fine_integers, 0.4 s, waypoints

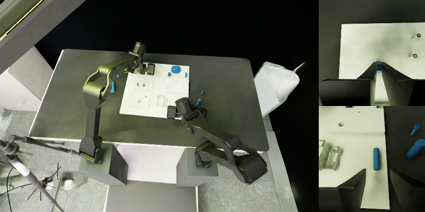R 252 -174 40, 72 -2 -70, -3 -100 -1, 37. L 497 78 36, 48 -5 -87, -10 -100 0, 6. Camera -190 -45 887, 47 0 -88, 3 -100 1
25204,-17448,4043,28922,-563,12200,3715,49702,7785,3551,30104,-1473,7825,557

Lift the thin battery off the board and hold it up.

27384,-17457,2286,28816,-526,12371,3052,51503,12989,6635,30037,-1460,7936,0
